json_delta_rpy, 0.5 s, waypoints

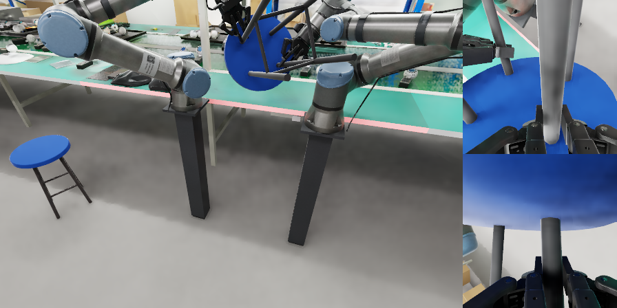R 84 -110 957, -33 55 -77, 27 -73 -63, 21. L 44 47 1068, 26 -37 -89, -57 69 -45, 20. Camera -962 -248 1304, 75 26 -61, 32 -95 -2

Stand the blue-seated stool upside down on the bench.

{"right": {"position": {"x": 7.5, "y": -7.0, "z": -2.1}, "rotation": {"roll": 1.8, "pitch": 5.1, "yaw": -5.4}, "grip": 0.01}, "left": {"position": {"x": 33.5, "y": -10.0, "z": 1.4}, "rotation": {"roll": 0.5, "pitch": 5.2, "yaw": -5.5}, "grip": 0.00}}
